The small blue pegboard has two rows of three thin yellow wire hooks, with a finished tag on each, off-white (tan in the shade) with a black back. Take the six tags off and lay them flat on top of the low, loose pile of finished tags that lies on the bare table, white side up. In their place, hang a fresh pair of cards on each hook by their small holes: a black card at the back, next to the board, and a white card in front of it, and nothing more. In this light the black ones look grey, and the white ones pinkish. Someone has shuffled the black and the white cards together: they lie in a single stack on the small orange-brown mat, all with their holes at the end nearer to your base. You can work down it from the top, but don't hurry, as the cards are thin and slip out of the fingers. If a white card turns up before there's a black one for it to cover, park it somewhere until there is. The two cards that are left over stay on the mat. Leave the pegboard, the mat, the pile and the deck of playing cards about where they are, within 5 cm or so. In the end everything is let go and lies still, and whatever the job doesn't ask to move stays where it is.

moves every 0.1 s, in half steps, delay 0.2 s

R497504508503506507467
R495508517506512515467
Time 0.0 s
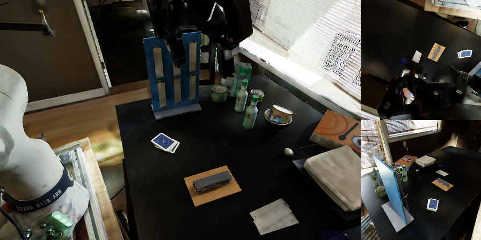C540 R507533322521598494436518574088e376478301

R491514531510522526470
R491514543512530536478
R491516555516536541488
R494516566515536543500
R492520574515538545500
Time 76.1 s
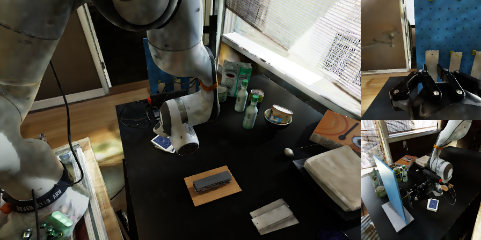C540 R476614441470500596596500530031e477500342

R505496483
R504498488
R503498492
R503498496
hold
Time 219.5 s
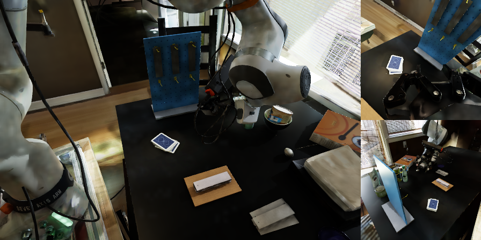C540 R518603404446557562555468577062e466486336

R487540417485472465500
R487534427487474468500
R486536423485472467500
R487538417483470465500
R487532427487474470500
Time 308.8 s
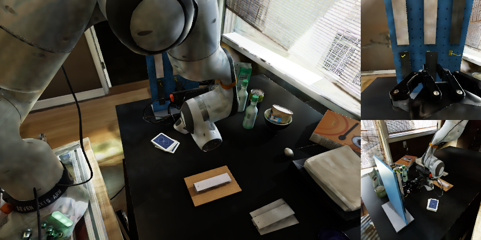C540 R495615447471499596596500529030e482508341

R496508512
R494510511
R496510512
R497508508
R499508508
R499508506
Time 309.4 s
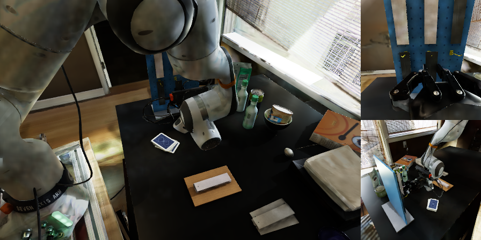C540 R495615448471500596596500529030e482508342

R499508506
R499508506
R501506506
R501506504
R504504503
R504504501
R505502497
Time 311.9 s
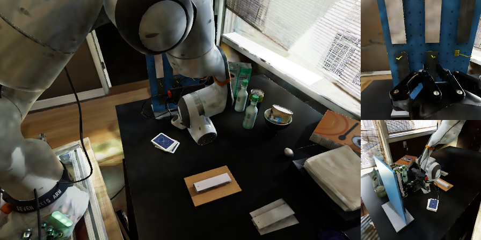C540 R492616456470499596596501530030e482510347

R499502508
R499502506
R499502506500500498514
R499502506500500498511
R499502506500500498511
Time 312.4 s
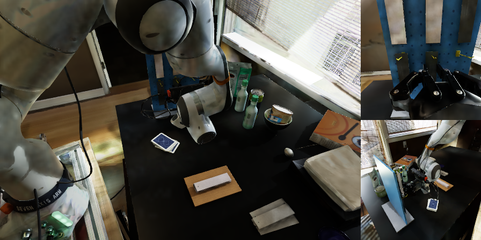C540 R492616456470499596596500530030e481510347

R502502502500500500506
hold
R503498496
R503498496
hold
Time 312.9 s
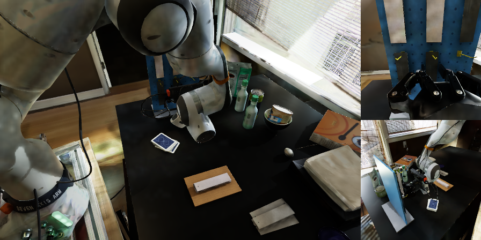C540 R492617458470500596596500530042e482510347

hold
hold
R496500499
R500500490500498500520
R503500480500498500520
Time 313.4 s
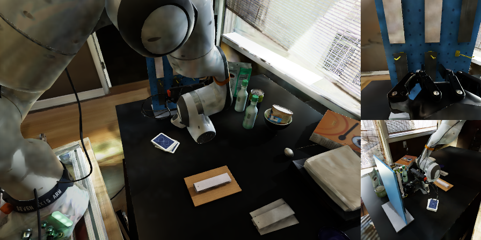C540 R492616457471499596596500529042e482511346

R508500461500498500518
R511500443500498500509
R514500427495492493500
R513498415492486487500
R512496409488478476500
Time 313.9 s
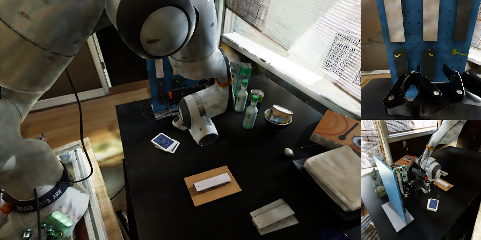C540 R494618453471500596596499529062e482510344

R511490405483472467500
R509488402482468463500
R510488400478466458500
R503490428485474469500
R503496428482476471500
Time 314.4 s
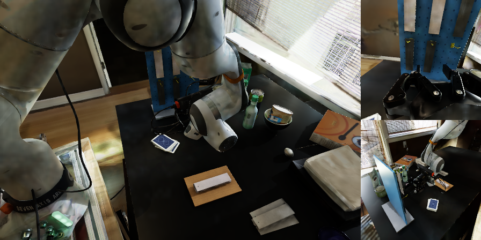C540 R499620437459514590590487542062e481506340

R500504421481472469500
R498506435482478473500
R503504428482476471500
R505504420481474467500
R501502429482478473500
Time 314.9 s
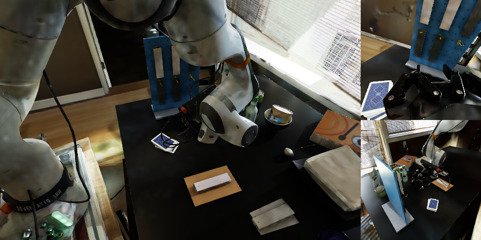C540 R502621424451530582579476556062e478500338

R504502424482476471500
R503504415481474469500
R500504425482478473500
R501502419482476471500
R502504413481474469500
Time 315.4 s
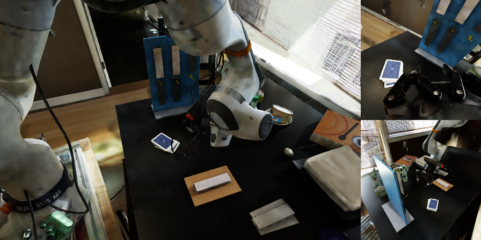C540 R505624411447547571565469569062e474496338

R498502425484478473500
R500502421482476471500
R502504413481474467500
R500502425484476473500
R498502421482476471500
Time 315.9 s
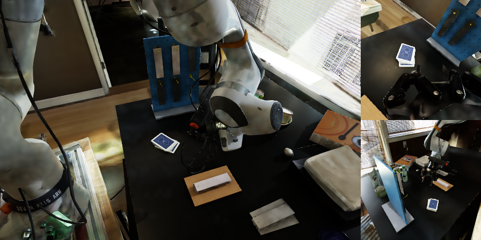C540 R508627397447562558549466580062e471492337

R502504413481474467500
R497502427484478473500
R498502423484476471500
R501504415481472469500
R497502429484478473500
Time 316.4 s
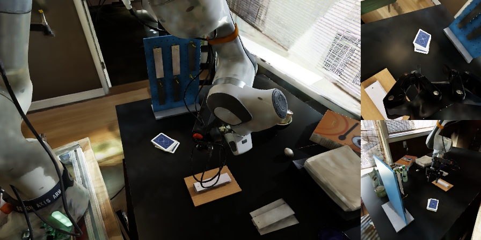C540 R511630384453576544531467589062e467488337

R497502427484476471500
R499506419483472467500
R502510409480468462500
R501512407478466460500
R500512413476466460500
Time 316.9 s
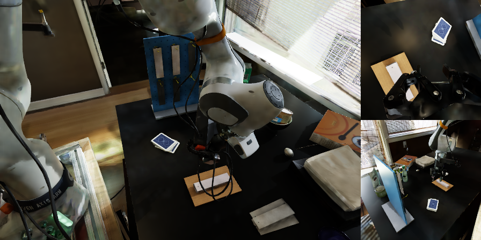C540 R515634370464589529510473596062e463485337

R497514418476464460500
R495516428478464460500
R494518436478464460500
R491508454484474473500
R490510462487478478500
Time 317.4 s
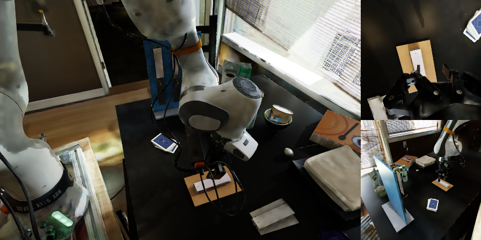C540 R518640356485598510485488598062e460482338

R495512469489482482500
R496510471490484484500
R494516477491490491500
R495520483495494495500
R496520487496496497500
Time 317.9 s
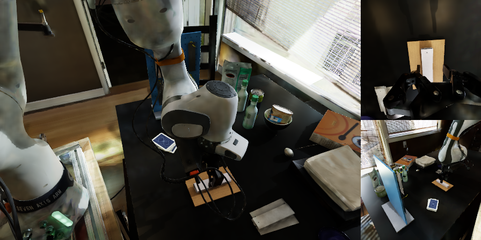C540 R518643351498600502473498596062e460483340

R498520489
R497516491
R499516496
R501516496
R501514496
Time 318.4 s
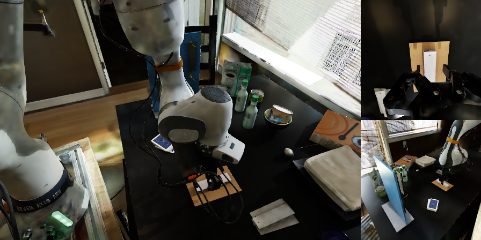C540 R518647349500600500471500596062e462485342

R503510494
R505506495
R505502495
R505500497
R505500497
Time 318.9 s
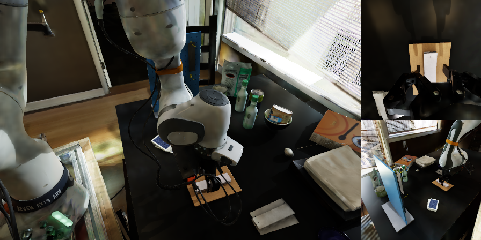C540 R517649349500600500471500596062e463486342

hold
hold
hold
hold
hold
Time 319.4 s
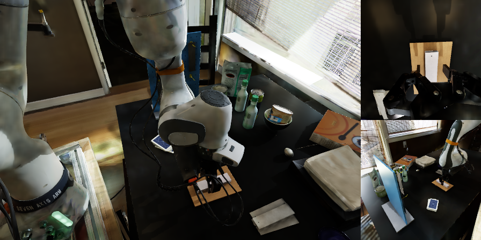C540 R518649349500600500470500596062e464486342

hold
R502498502500500502474
R506498503500500502474
R506500503500500502477
R502500502500500502486
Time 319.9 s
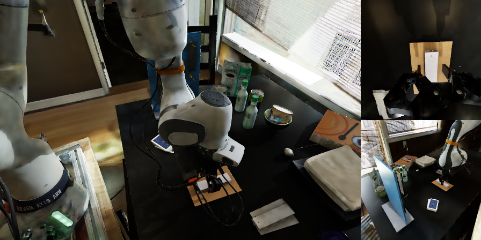C540 R518649349500600500470500596055e464486342

R498500500500500502495
hold
hold
hold
hold
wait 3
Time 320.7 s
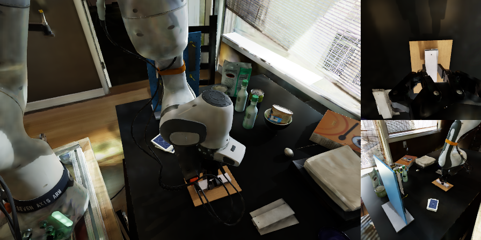C540 R519649349500600500470500596036e464487342

hold
hold
hold
hold
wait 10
R500500500500500500490
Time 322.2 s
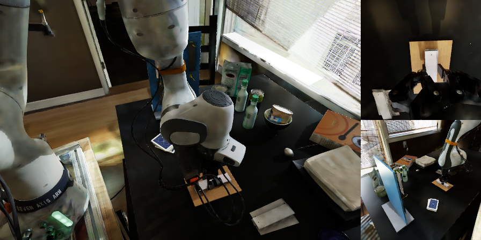C540 R519649349500600500470500596036e464487342

R498500500500500500490
R498500500500500500492
R498500500500500500495
R498500500500500500495
R498500500500500500495
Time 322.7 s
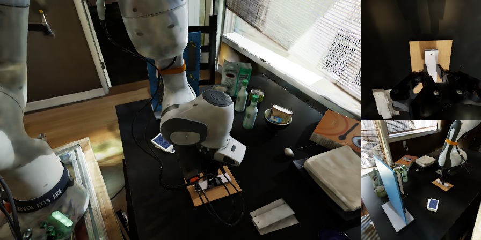C540 R519649349500600500470500596030e464487342

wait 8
R500494500500500500469
R500490500
R500478500
R500466500
R499454508503504507490
R497448518506510513490
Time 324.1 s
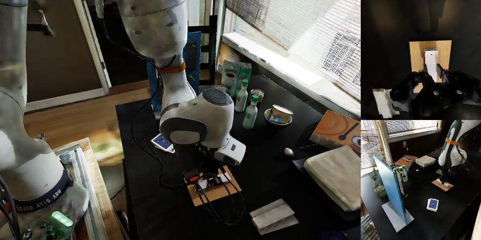C540 R519648349500600500470500596030e463486342

R499442534510520524490
R503440545515528531490
R509438558519532533490
R512438567521534534490
R512440577521536536490
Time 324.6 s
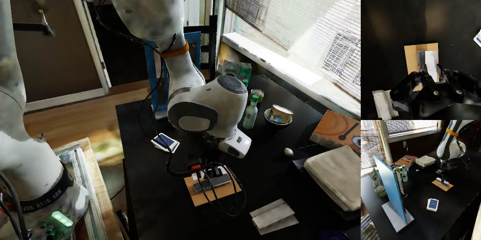C540 R516638354487599506478491597030e457481339

R511442587520538538490
R511442595520538538490
R512442601520536538490
R514444605520536538490
R515446608520536538490
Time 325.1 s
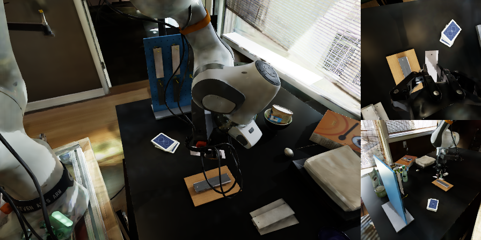C540 R515626367467592522501477597030e455479337

R517450610520536540490
R517452612520538542490
R518454614520538542490
R518454614520536542490
R520454617520536542490
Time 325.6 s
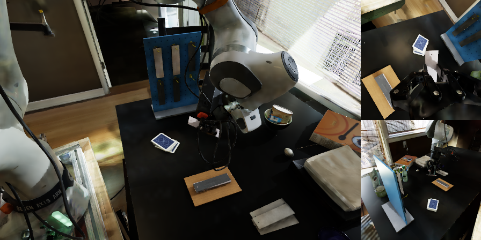C540 R513612386453578542526467591030e457480337

R520452617520536542490
R521456611518534541490
R520458602516534539490
R521470584513528532490
R521472582513528532490
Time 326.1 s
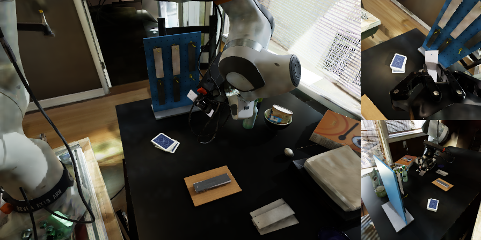C540 R512600407446559560551466579030e461483338

R521468584515528535490
R521474574513526530490
R520472576513526532490
R520470580515528535490
R522476568513526530490
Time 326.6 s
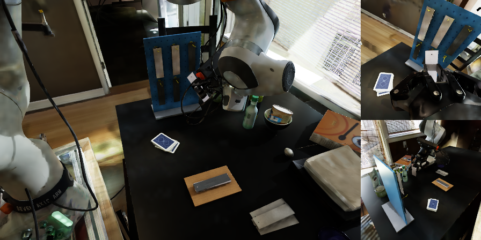C540 R512592421446544572567469568030e462485339

R521476572515528533490
R522472578516530537490
R521480560511524532490
R517484557511524534490
R518482553513526534490
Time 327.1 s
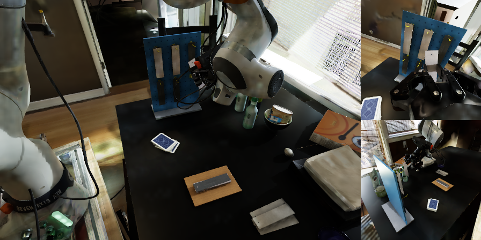C540 R512585434451528583580476555030e464486340

R517484549513524532490
R515490543511524532490
R514492537511524530490
R515494533510522528490
R516498527508520526490
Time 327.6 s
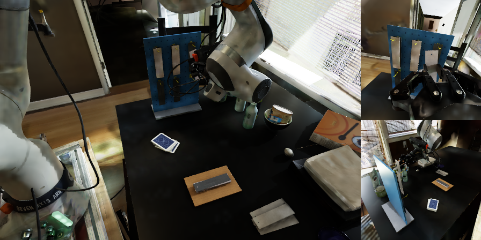C540 R512580443458514590589485544030e465487341

R517502519507516521490
R518504517505514519490
R518504517505514519490
R517502519505514521490
R517502521505514521490
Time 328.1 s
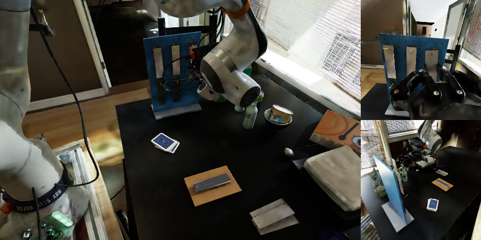C540 R511578448464506593593491537030e465487342

R516504517505514519490
R517508511503510517490
R517510507502508512490
R520512503500508512490
R520510503500508510490
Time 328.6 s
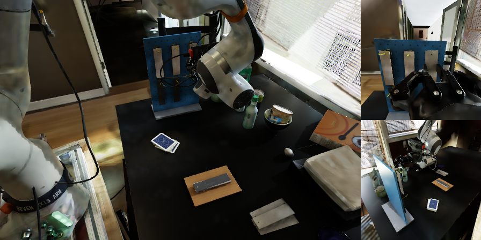C540 R511577450467501594594495533030e465488342

R520510503500508510490
R516512503501506508490
R512510504499504506490
R508506503
R505502505
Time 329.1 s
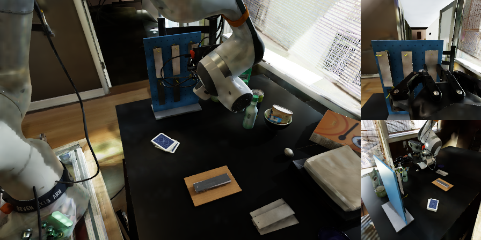C540 R513578450470499595595499530030e466488342

R505500505
R505500505
R504500503
hold
hold
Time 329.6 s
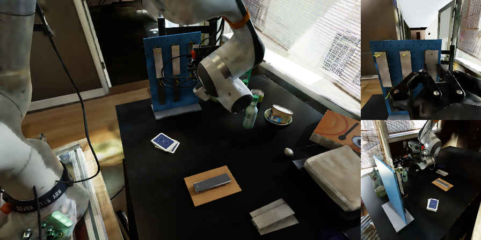C540 R514578451470499596596500530030e467489342

R496502499
R496502499
R498502502
R497502506
R497502506
R497502508
R497502508
R496502510
R498502510
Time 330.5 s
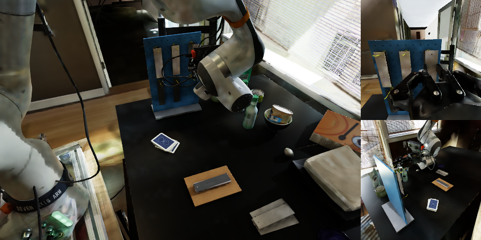C540 R514578451470500596596500530030e467489342

R498500510
R501500508
R501500508
R501500508
R500500510
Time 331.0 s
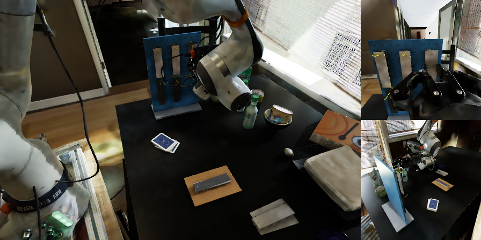C540 R513578452470500595595500530030e467489342

R500502510
R500502510
R502504512
R502504512
R502504511
